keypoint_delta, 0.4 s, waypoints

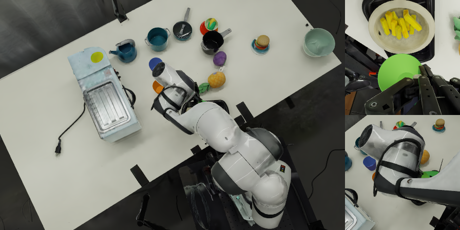R 137 1225 345, 55 83 -14, 18 5 98, 4. Camera 1389, 0 98 22, 100 0 0

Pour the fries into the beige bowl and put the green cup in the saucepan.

R502497501498502504496502495
